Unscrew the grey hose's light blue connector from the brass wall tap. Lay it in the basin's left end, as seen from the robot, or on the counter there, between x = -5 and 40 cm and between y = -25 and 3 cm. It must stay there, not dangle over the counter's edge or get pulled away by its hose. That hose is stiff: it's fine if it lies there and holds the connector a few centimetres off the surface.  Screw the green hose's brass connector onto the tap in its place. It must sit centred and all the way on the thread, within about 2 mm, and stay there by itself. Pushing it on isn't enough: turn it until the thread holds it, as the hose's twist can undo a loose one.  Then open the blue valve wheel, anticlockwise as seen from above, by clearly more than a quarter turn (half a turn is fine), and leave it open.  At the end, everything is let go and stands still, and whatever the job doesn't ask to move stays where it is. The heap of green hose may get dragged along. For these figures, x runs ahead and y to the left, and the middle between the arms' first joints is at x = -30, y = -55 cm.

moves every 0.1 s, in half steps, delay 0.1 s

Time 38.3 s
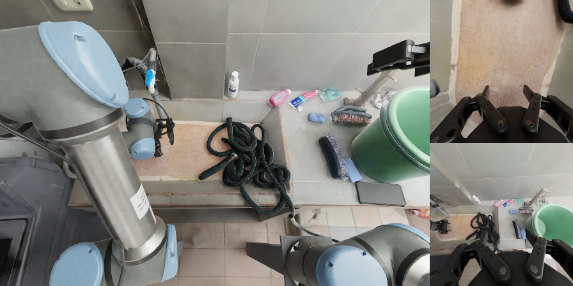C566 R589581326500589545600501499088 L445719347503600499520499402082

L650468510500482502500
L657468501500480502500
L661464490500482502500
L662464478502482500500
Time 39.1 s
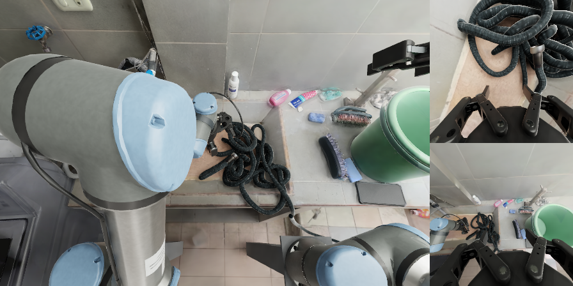C566 R589581326500589545600501499088 L501708339501600500542499409082

L607470454502488500500
L588476460500490500500
L567480467502492500500
L539486479
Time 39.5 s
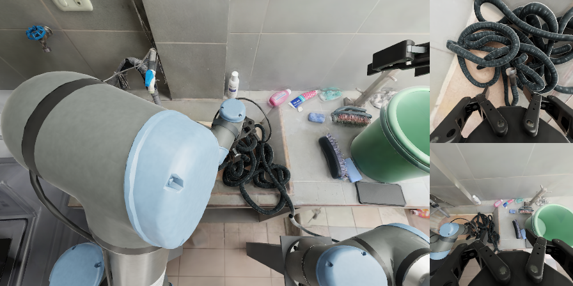C566 R589581326500589545600501499088 L517704331501600500548499412082

L517490492
L504496499
hold
L502498500
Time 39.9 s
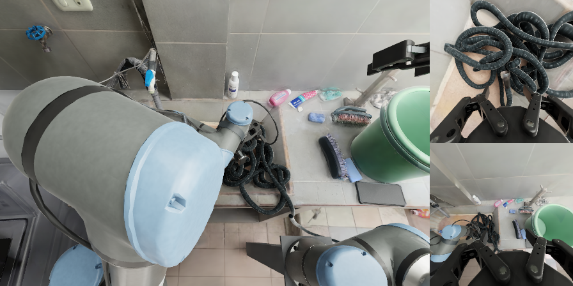C566 R589581326500589545600501499088 L520703330501600501549500413082

L502498500
L504498501
L502498500
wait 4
L500510500498494500460
L500520498498490500460
L501528496498486500461
L501526496500488502478
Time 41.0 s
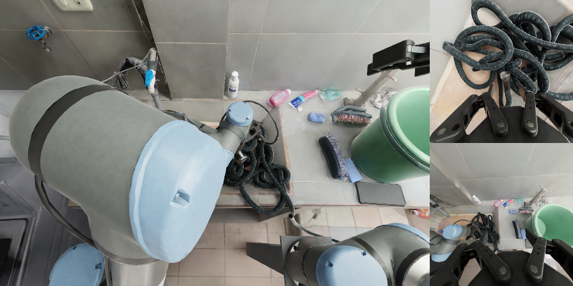C566 R589581326500589546600501499088 L520705330501600500553500415048

L499524494500488502494
L499522494500490502500
L499520494500492500500
L499518494498494500500
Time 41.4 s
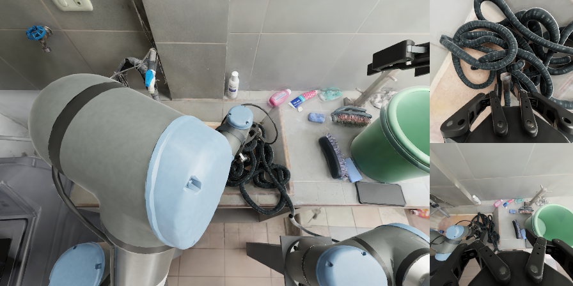C566 R589581326500589546600501499088 L520709330500600501559500419042

L499516494
L501516496
L498516498500498502500
L498514498
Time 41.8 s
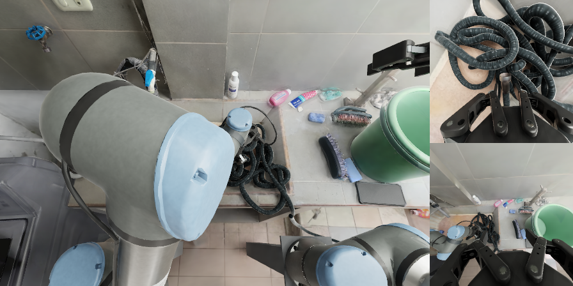C566 R589581326500589546600501499088 L520712329500600500560500420042

L500512500
L502510500
L500510498
L500510498
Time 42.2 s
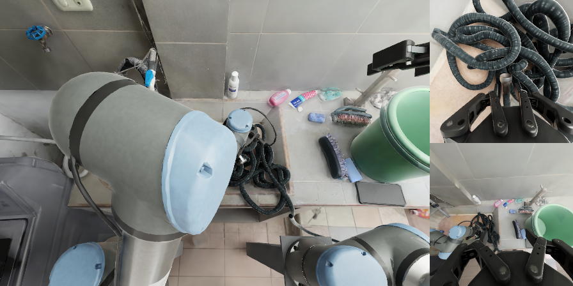C566 R589581326500589546600501499088 L520713329500600500561500420042

L500510498500498500500
L499510496
L500508498
L499508496
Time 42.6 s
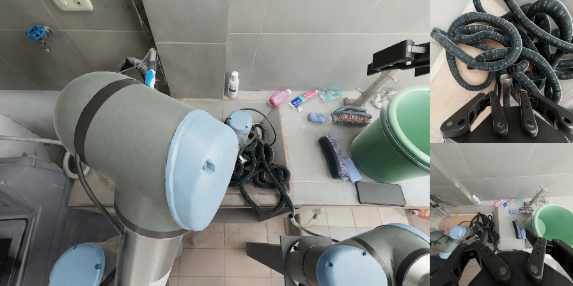C566 R589581326500589546600501499088 L520714329500600501561501421042

L499508496
L500508498
L499510496
L499510496
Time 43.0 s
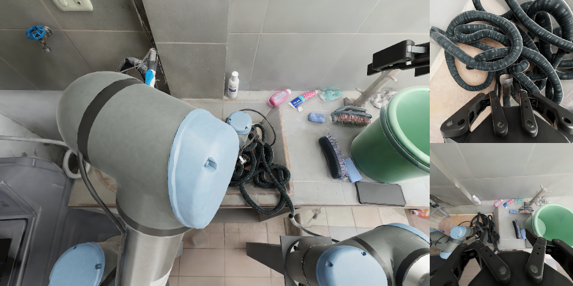C566 R589581326500589546600501499088 L520715329500600500561500421042

L500508498
L500508498
L500508498
L500504498
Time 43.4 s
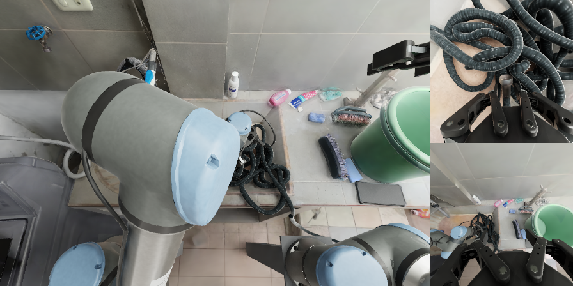C566 R589581326500589546600501499088 L520716329500600500561500421042

L500504498
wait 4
L498502498
L498502498
L498502498500498500460
L498502498498498500460
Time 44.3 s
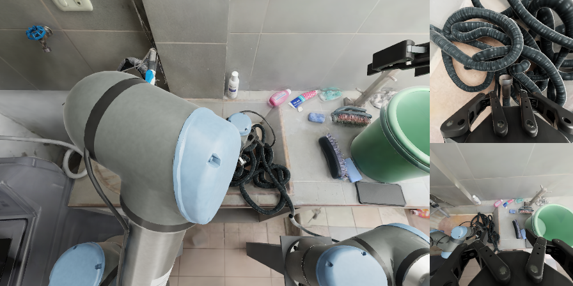C566 R589581326500589546600501499088 L520717329500600500561500421040

L498502498498498500460
L498500498500500500476
L500500500500500500478
L500500500500500500478
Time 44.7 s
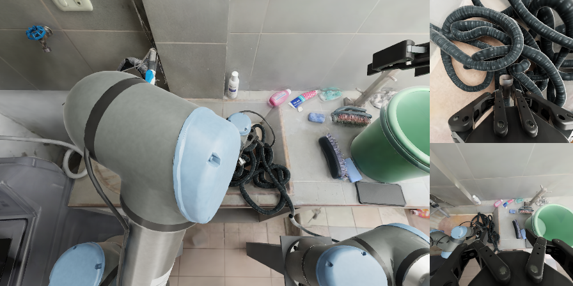C566 R589581326500589546600501499088 L519717329500600500562500421022

L500500500500500500478
hold
hold
hold
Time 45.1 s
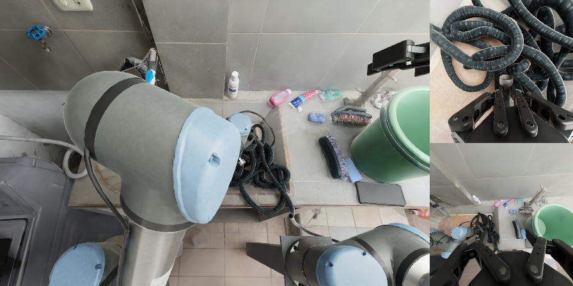C566 R589581326500589546600501499088 L520717329500600500562500421022

hold
L496488497
L493478495
L491468493
L491468493
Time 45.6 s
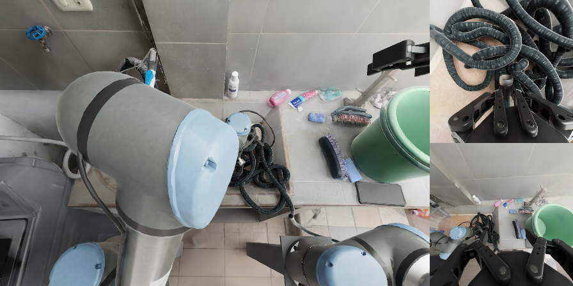C566 R589581326500589546600501499088 L519714328500600500562500421022

L493468495
L491468495
L491468495
L491468493
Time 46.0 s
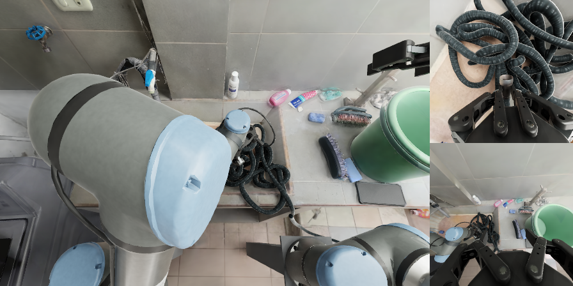C566 R589581326500589546600501499088 L517708327500600500562500421022

L491468493
L491468495
L494478497
L498490500
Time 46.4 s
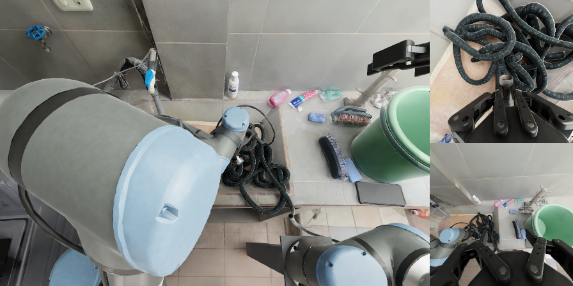C566 R589581326500589546600501499088 L516703325500600500562500421022

hold
hold
L495496503
L478490511497498495490
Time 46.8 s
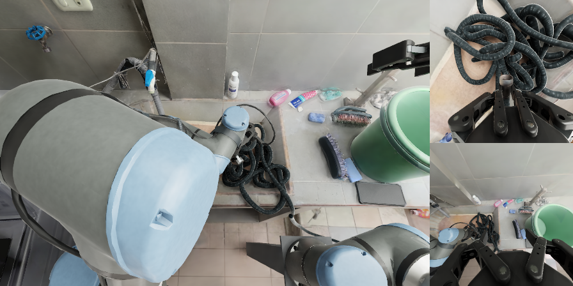C566 R589581326500589546600501499088 L515703326500600500562500421022

L452480524495498493490
L426470536493496489490
L403460543494496485490
L385452545494496481490
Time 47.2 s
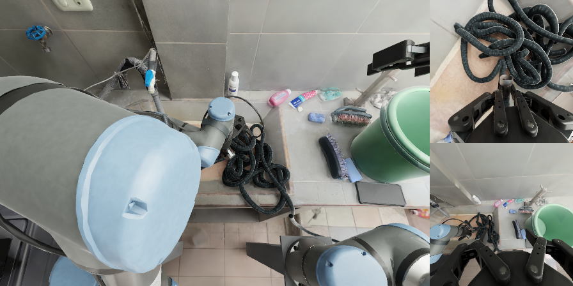C566 R589581326500589546600501499088 L504698331506600496563494423022

L367444542495496477490
L357440539500494474490
L348436532504492470490
L345434523510490471490
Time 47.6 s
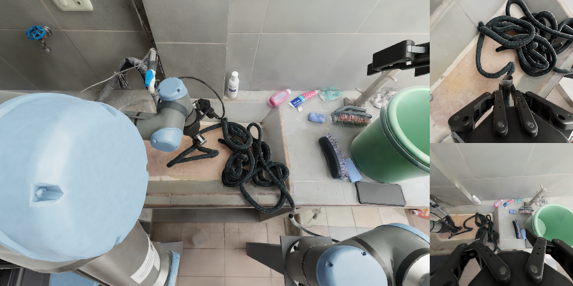C566 R589581326500589546600501499088 L478688338522597496564482425022

L343434513514490472490
L346434505520488472490
L351436498526488473490
L360438493529486478490
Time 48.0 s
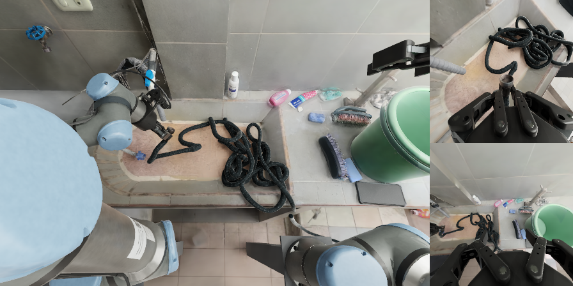C566 R589581326500589546600501499088 L450676340539592509566479427022

L370442488533486482490
L381446486534486488490
L393450485535486493490
L403458483531486496490
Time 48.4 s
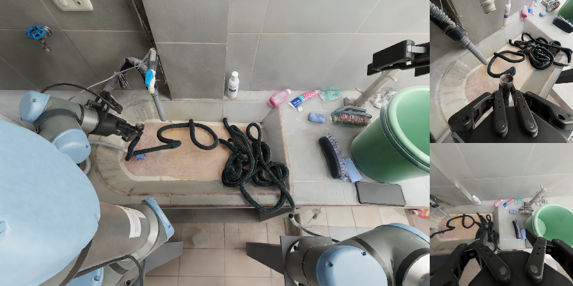C566 R589581326500589546600501499088 L428666337545584531570488430022

L417464485529486498490
L433472485524488501490
L453478490518492502490
L471486494510496501490
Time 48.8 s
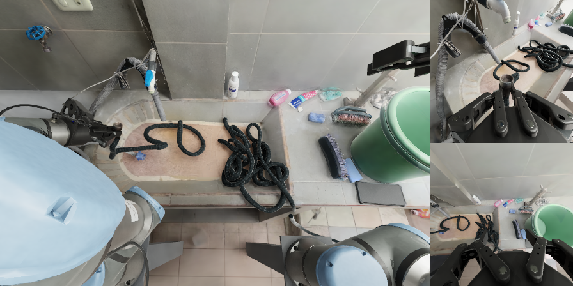C566 R589581326500589546600501499088 L415661334542578547576499434022

L488494498
L496498501
hold
hold
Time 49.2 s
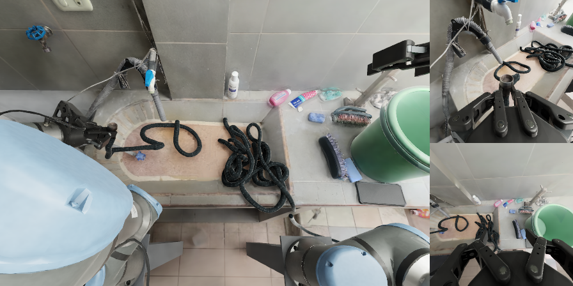C566 R589581326500589546600501499088 L413660334542577548576500435022

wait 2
L495496505
L481488518503500496490
L463476535503500494490
L444464555501500490490
L428456571502500488490
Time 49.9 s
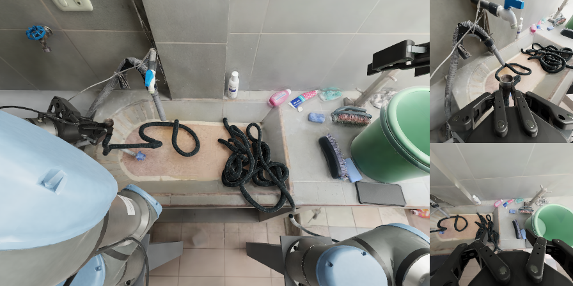C566 R589581326500589546600501499088 L407656339544575549576498435022

L413454587502502484490
L402456598504502482490
L392460609503500480490
L388468614503500480490
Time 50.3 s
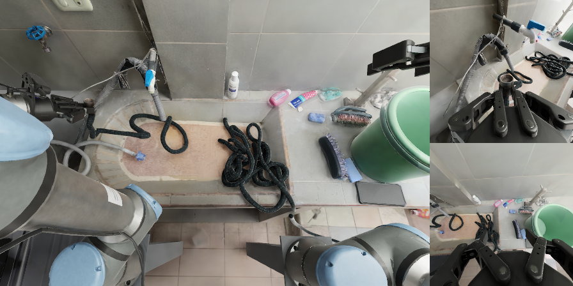C566 R589581326500589546600501499088 L390648356552569550575491434022

L387476618503500478490
L389488616503500478490
L394496615503498478490
L398506609503498480490
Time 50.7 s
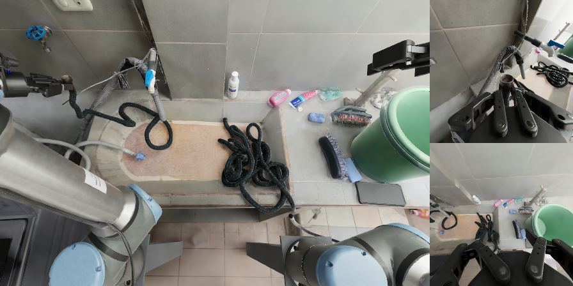C566 R589581326500589546600501499088 L369645377561560552573482435022

L408514600502498482490
L421520590502498484490
L435522576502498486490
L449520562502498488490
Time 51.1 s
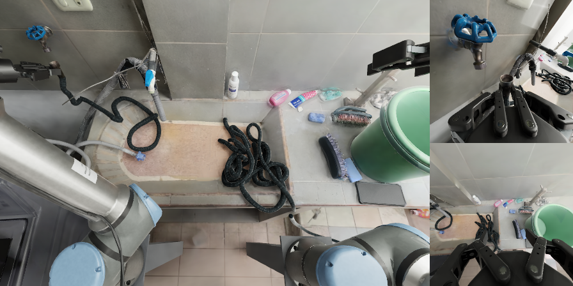C566 R589581326500589546600501499088 L354648394566553554572475435022

L462518545501500490490
L478512529501500494490
L490506513
hold
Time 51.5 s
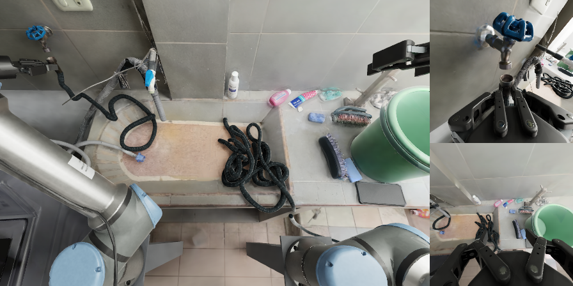C566 R589581326500589546600501499088 L349651400568549554571472436022

hold
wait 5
L501492506498502502490
L503484510495502503490
L501480510493502505490
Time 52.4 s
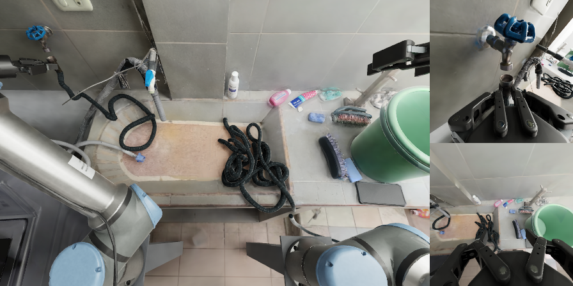C566 R589581326500589546600501499088 L349650402568551553571472435022

L499484506493502505490
L497482504495502505490
L499484504
L500486502
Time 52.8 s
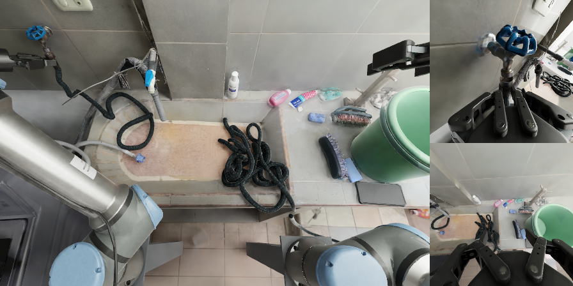C566 R589581326500589546600501499088 L349647402567554551571472436022

L499488504
L500490502
L501490504
L502490502
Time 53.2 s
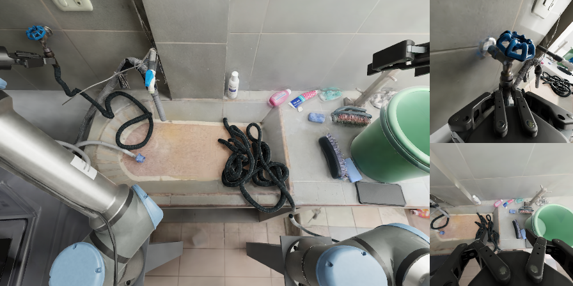C566 R589581326500589546600501499088 L349646403567554551571472436022

L500488502
L500490502
L500490502
L500490502
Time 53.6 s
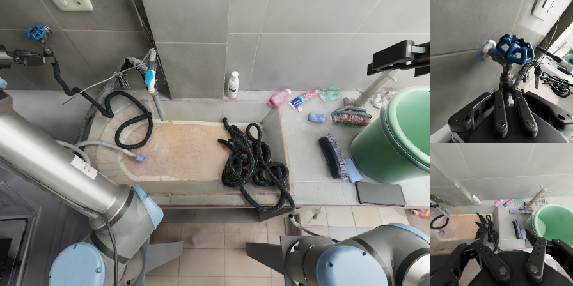C566 R589581326500589546600501499088 L349645404567554550571472436022

L500490502
L499490504
L502490502
L500492502
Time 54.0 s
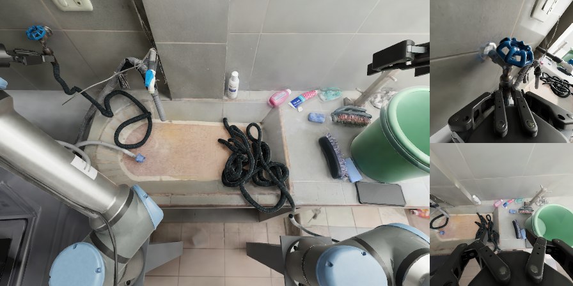C566 R589581326500589546600501499088 L349644404567554551571472436022

L500496500
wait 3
L500496500
L500494502
L500494502
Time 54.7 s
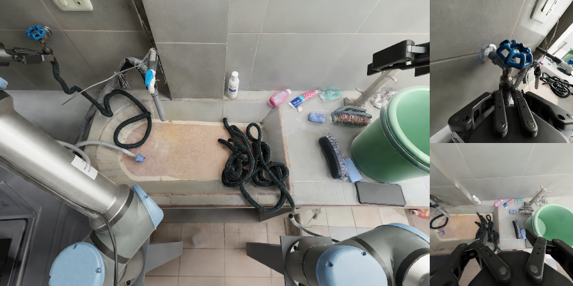C566 R589581326500589546600501499088 L349644404567554550571472436022

L500494502
L502494502
L502494502
L502494502
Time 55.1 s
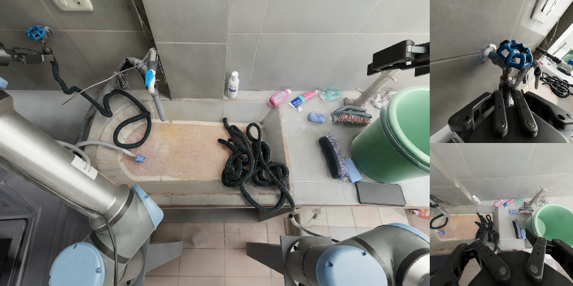C566 R589581326500589546600501499088 L349643404567554550571472436022

L502494502
L502494502
L502494502
L502494502
L502494502
L502494502
L502494502
L502494502
L502496502500498502490
L500498500
L500498502499492504490
L500498502501490504490
L502498502501488506490
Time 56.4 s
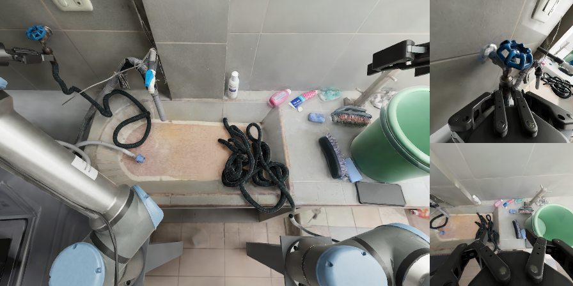C566 R589581326500589546600501499088 L349643404564556553574473439022

L500498502501488506490
L500498502501486506490
L500498502501486506490
L502498502501486506490
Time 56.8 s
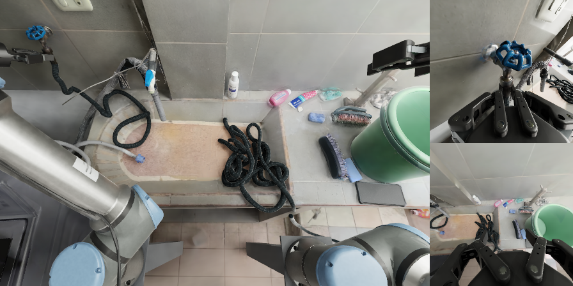C566 R589581326500589546600501499088 L348643404557558558580476445022

L500498502499486506490
L500496502499486506490
L500498502501486508490
L500498502501484508490
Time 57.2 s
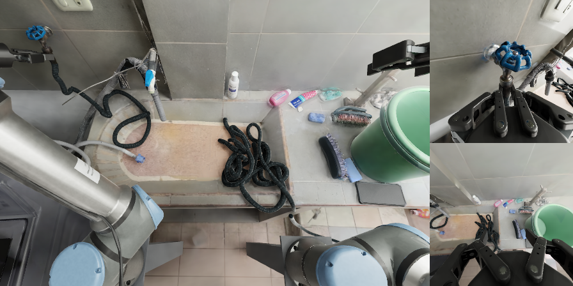C566 R589581326500589546600501499088 L348643404550560563585479452022

L500498502501482508490
L500498502501482508490
L500498502501482508490
L500498502501482508490
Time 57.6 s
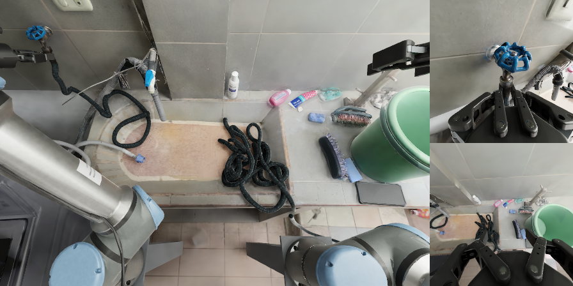C566 R589581326500589546600501499088 L348643404538562569592484464022

L500498502501482508490
L500498502501480510490
L500500502501480510490
L500500502501478510490
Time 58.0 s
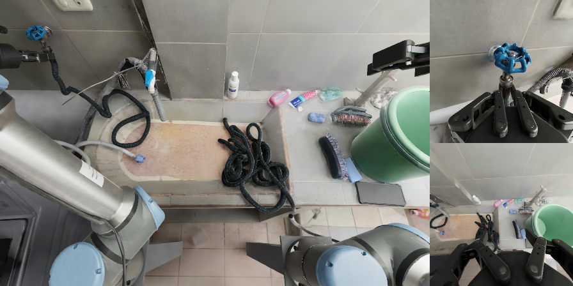C566 R589581326500589546600501499088 L348643404527564572596489474022

L498500502501478510490
L498500502500476512490
L498500502500476512490
L498500500500474512490
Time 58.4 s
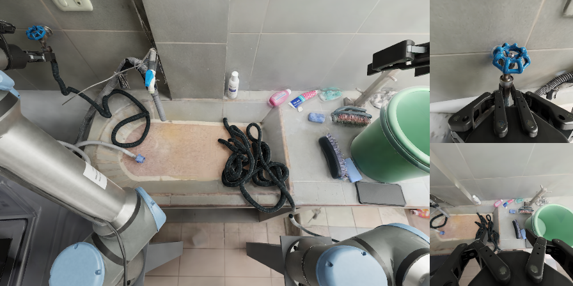C566 R589581326500589546600501499088 L348643404511565575599496488022

L498500502500474512490
L500500500500500500490
L500500500
L494500503501516494490
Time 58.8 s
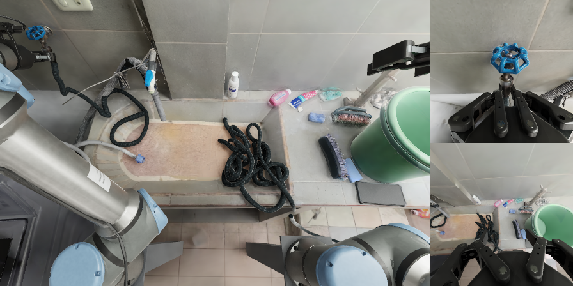C566 R589581326500589546600501499088 L348642404508565575600497492022

L492500503
L492500503
L492498501
L491500505
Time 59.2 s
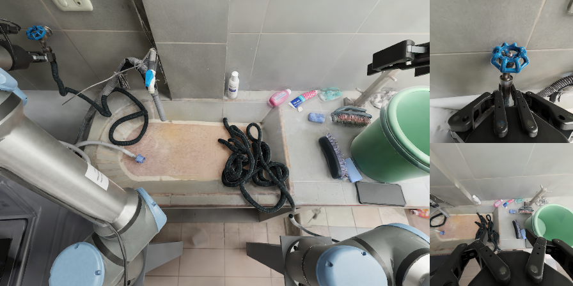C566 R589581326500589546600501499088 L348643404509565575600497491022

L492498501
L492498501
L492498501
L492498501
L492498501500496502490
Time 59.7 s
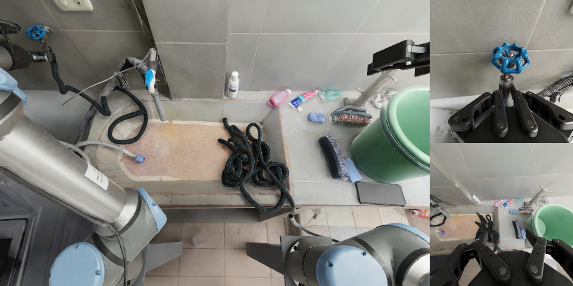C566 R589581326500589546600501499088 L348643404509565575600497490022

L500500500500500500490
L500500500
L503500494
L503500494
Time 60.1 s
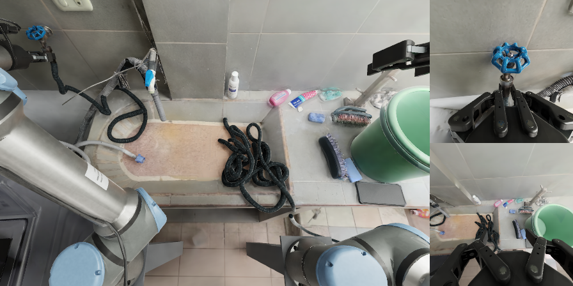C566 R589581326500589546600501499088 L348643404509565575600497491022

L502500498
hold
hold
hold
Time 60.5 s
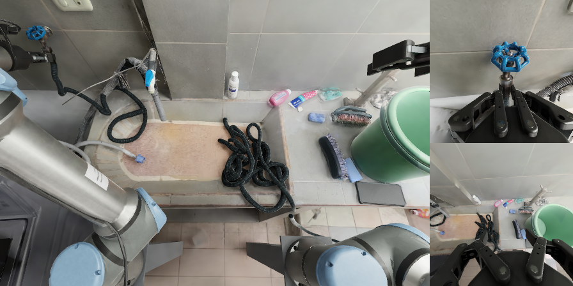C566 R589581326500589546600501499088 L348643404509565575600497491022

L500500500500498502490
hold
L500500500500496502490
L500500500500494502490
L500500500499492504490
L500500500499490504490
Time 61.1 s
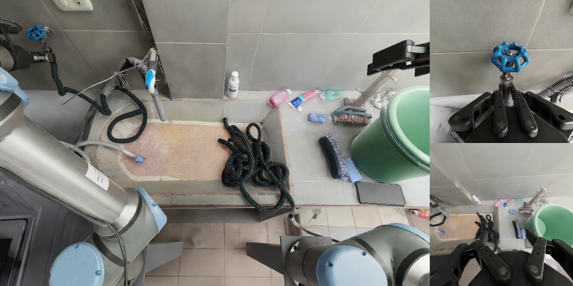C566 R589581326500589546600501499088 L348643404505565576600499494022

L500500500501490504490
L500500500501488504490
L500500500501488506490
L500502500499488506490
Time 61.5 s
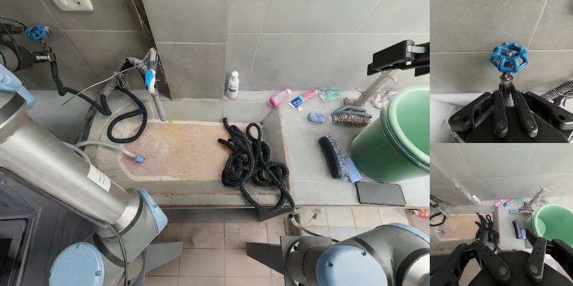C566 R589581326500589546600501499088 L348643404498565576600501501022

L500502500499486506490
L500502500499486506490
L500502500499484506490
L500502500499486506490
